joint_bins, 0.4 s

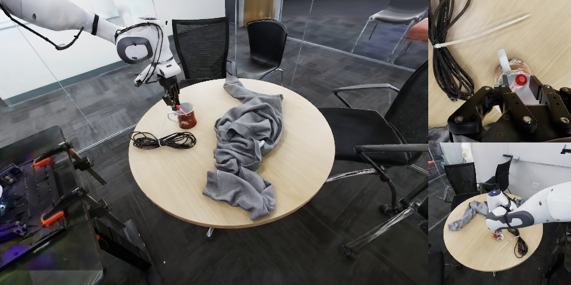R joints 60 76 -50 -90 70 130 31, 622 181 108, -1 -2 -100, 76 65 -2, 40. Camera 341 -503 595, 39 57 -73, 77 -63 -9

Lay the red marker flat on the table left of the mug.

127 127 129 128 127 128 129 114
